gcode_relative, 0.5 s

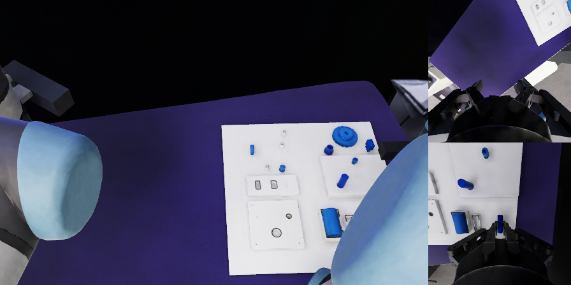R 294 -364 49, -3 1 -100, -17 -99 -1, 13. L 331 252 317, 2 2 -100, -68 -73 -2, 85. Camera 7 61 803, 58 -11 -81, -19 -98 0

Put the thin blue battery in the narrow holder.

T1 G91 G1 X1.0 Y28.9 Z3.7 A0.0 B1.9 C0.0 S3.1
